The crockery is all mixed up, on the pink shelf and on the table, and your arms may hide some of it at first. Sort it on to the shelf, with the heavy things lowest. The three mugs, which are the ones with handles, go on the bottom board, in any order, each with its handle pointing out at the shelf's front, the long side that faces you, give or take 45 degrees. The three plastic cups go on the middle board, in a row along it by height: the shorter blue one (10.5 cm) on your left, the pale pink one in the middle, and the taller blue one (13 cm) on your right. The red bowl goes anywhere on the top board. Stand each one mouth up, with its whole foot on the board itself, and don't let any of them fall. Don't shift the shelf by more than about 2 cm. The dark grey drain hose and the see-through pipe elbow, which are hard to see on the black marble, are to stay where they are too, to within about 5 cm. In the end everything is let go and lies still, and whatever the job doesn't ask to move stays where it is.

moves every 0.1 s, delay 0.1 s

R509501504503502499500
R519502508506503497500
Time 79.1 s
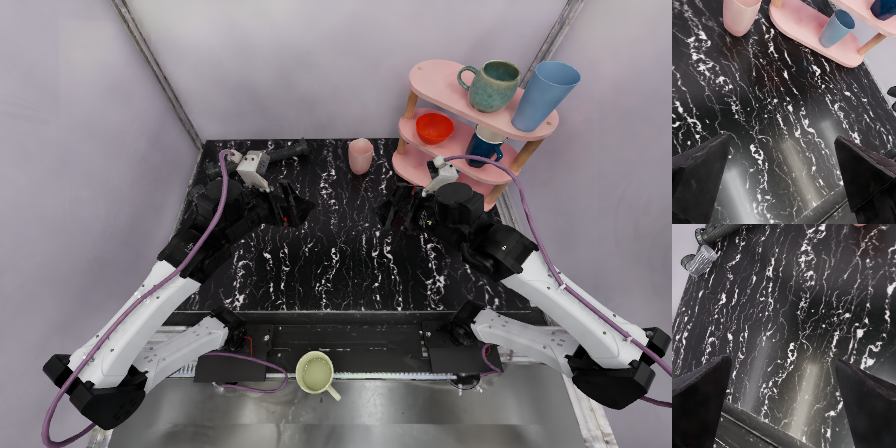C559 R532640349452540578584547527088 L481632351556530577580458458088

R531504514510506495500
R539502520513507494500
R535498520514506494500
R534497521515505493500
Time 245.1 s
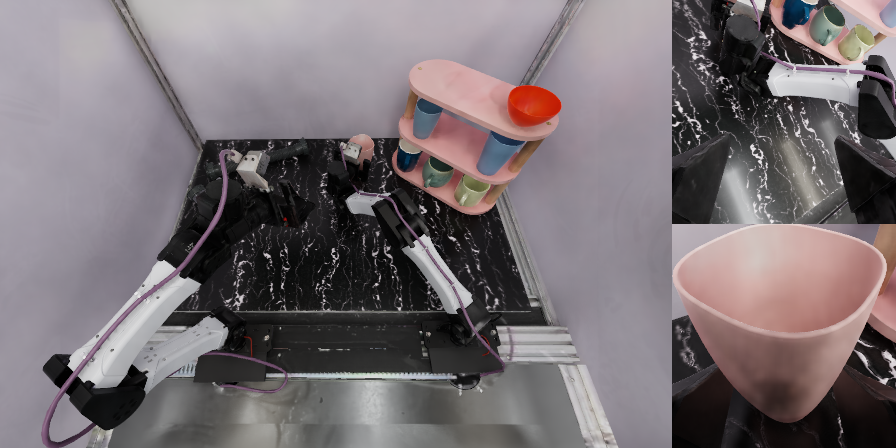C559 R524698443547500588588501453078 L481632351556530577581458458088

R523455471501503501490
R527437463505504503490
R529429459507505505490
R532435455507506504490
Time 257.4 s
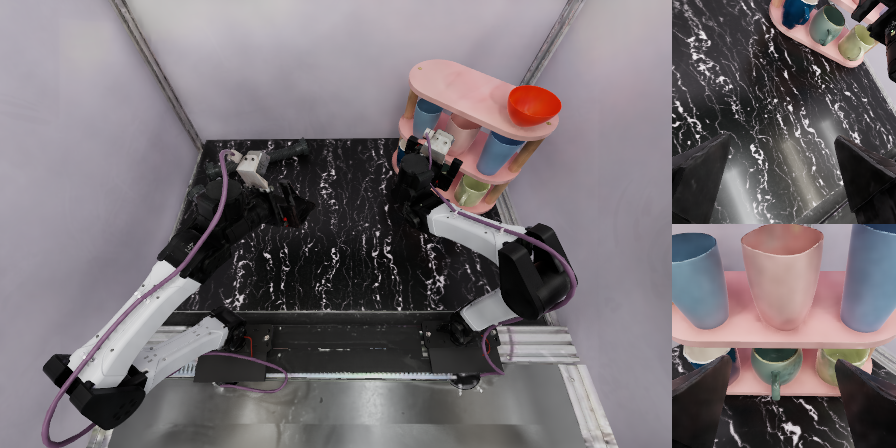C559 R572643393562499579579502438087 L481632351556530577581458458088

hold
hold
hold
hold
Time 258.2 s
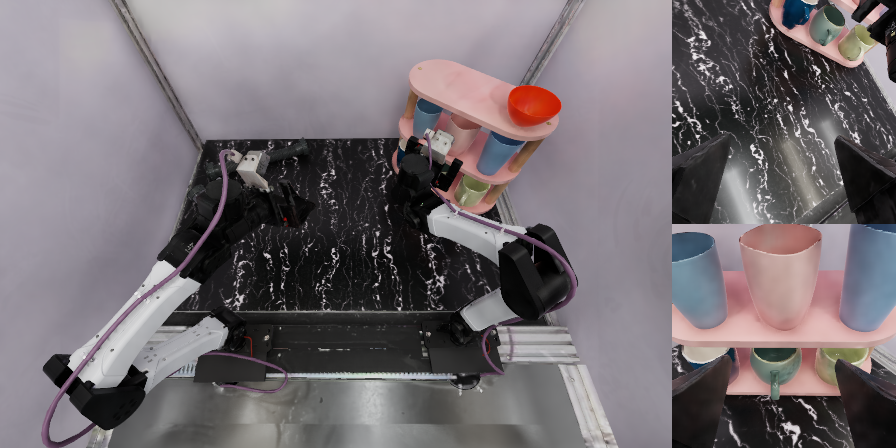C559 R572643393562500578578502438087 L481632351556530577581458458088

hold
hold
hold
hold
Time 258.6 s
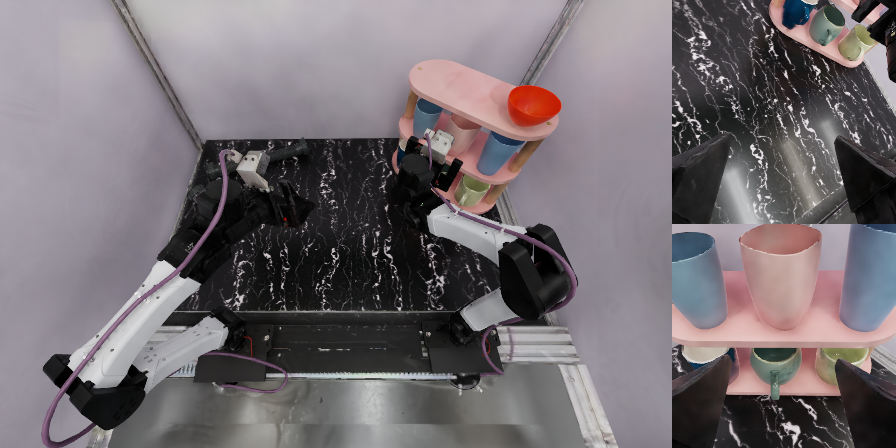C559 R572643393562500578578502438087 L481632351556530577581458458088

done
